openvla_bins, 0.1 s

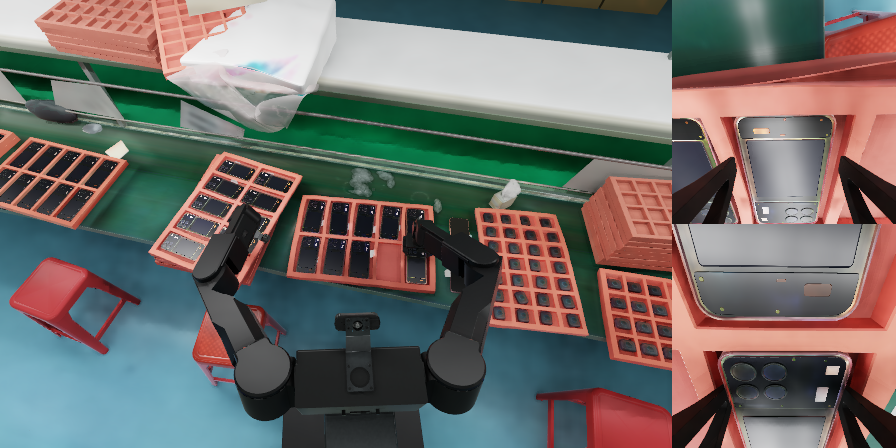R 318 119 1447, 2 62 78, 99 8 -9, 76. L -341 65 1402, -6 51 86, -39 78 -49, 74. Camera 1312, -2 -54 -84

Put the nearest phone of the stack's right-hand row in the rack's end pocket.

128 128 128 128 128 128 233 128 128 128 128 128 128 193
